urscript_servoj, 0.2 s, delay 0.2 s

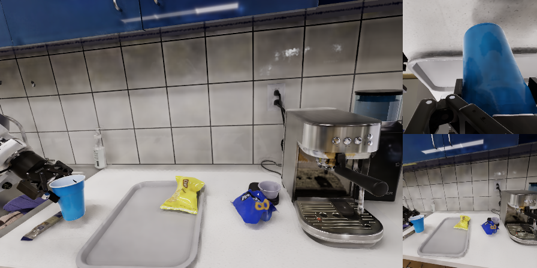R joints 72 30 -31 -121 -27 118 140, 435 204 114, 12 -71 -69, 99 15 2, 79. Camera -3 -337 414, 94 22 -25, 21 -97 -7
servoj([1.2609, 0.5238, -0.5420, -2.1097, -0.4668, 2.0523, 2.4456])
rq_move(23)

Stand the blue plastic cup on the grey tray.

servoj([1.1388, 0.4582, -0.6425, -2.1997, -0.5725, 2.1731, 2.3242])
